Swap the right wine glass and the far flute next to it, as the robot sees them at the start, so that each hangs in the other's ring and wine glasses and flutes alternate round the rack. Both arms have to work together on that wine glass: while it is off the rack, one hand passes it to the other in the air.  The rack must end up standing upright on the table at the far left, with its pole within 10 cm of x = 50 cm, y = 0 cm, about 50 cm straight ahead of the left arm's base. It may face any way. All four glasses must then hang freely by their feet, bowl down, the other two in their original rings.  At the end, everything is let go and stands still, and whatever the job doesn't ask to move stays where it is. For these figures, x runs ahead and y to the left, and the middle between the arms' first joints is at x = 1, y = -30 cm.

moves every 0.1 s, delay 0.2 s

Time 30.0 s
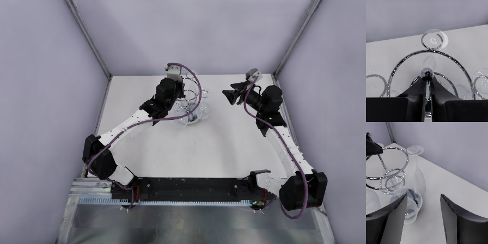C561 R545660383434501575575502566050 L490665398534520592594488468005

L477458499513523495495
L476465499512526496495
L475472498511527498495
L478478496510527499495
L477483494507528500495
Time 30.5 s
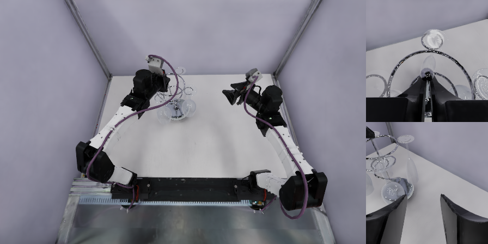C561 R545660383434501575575502566050 L475662403546519587589489456005

L478487493505529500495
L483489493504529499495
L483492495502531498495
L482498498501533498495
L486502497499531498495
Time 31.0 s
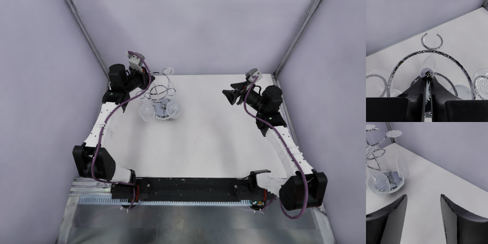C561 R545660383434501575575502566050 L458661405559520578580489441005

L483506495498531497495
L482509492497532496495
L487513488496532494495
L490518485494531493495
L501522479493526493495
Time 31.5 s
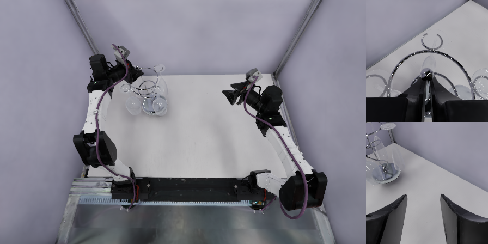C561 R545660383434501575575502566050 L444659411573519565567492426005

L509522475492524491495
L516521472491520490495
L519518472492519489495
L520517474493518489495
L519519475493517489495
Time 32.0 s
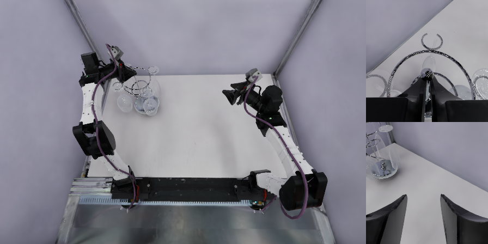C561 R545660383434501575575502566050 L438663413577523560562496422005

L517522477494516490495
L517525477494515491495
R497501502501499500495 L517525478494515491495
R493503504501498501495 L516523478495514491495
R483508509502496501500 L516521478496513491495
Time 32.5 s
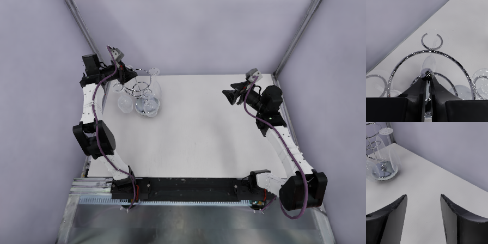C561 R545660383434501575575502566050 L438666413578523559561497421005

R474513515503494502500 L516520479497513492495
R465516519504491503500 L516517478497513492495
R462515521505491504500 L515512478497513492495
R464510521506491505500 L515511478498513493495
R462506520507491506500 L515512477497512493495
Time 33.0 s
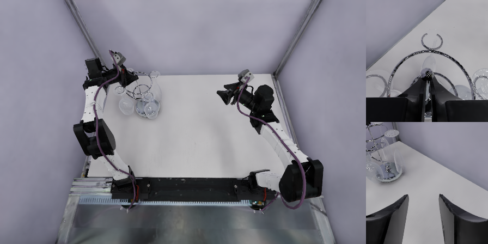C561 R536668389429501570570502571046 L438671413578523559561497421005

R461504520508490507500 L516514476497512492495
R460503520508490507500 L516516476496512492495
R471493514508492507500 L516513475496512492495
R470487514509492507500 L516514474495513492495
R467481516511491508500 L516516474494513493495
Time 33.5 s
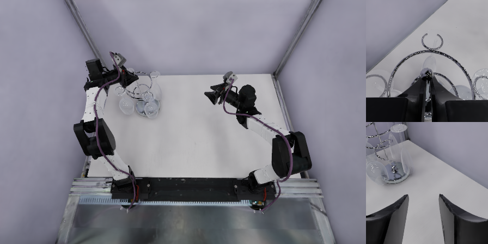C561 R523681396423500563563505577046 L438672414578521559561499421005

R459485520511489509500 L517518474494513493495
R467490514508490507500 L516518474494513493495
R468494512506490507500 L516518474494513493495
R467490513507489507500 L516518474494513493495
R460489517509488508500 L516518474494513493495
